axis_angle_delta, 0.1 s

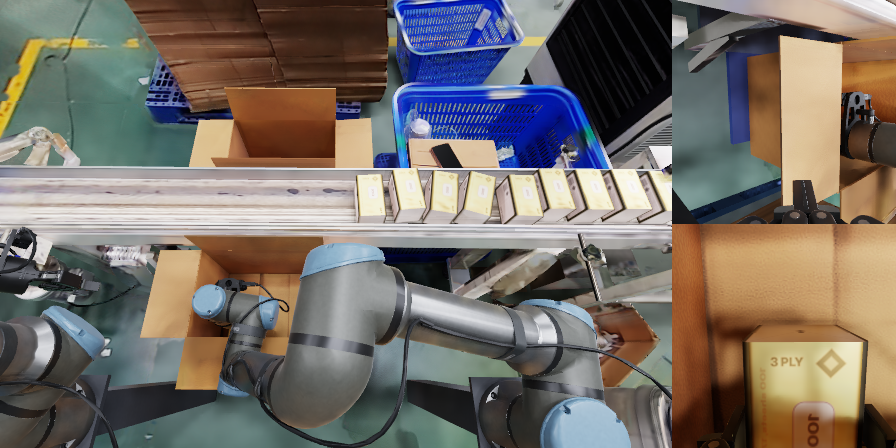R 233 198 -270, 0 0 -100, 1 -100 0, 75. L 271 478 29, 0 -67 -74, 0 -74 67, 0. Camera 99 -99 802, 40 0 -92, 1 -100 0

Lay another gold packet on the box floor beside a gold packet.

right position: 0.1 -0.3 4.4; rotation: 0.75 0.66 -0.01 0.1; gripper: 7.4
left position: 0.0 0.0 0.0; gripper: 0.0
